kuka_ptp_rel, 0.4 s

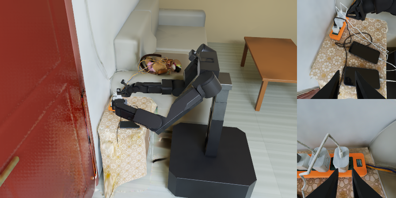R joints -29 8 14 -65 -13 -13 34, 630 -223 71, 84 -5 -53, -7 -100 -1, 23. L joints 55 -25 -48 59 54 -54 -45, 558 83 186, 19 -74 -65, -97 -25 0, 26. Camera 162 1500 1239, 11 -82 -56, -99 -14 0

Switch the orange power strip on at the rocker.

R: PTP_REL {A1 -9.10, A2 2.02, A3 0.17, A4 8.34, A5 -3.24, A6 4.23, A7 16.02}
R: GRIP(1.0)
L: GRIP(26.8)
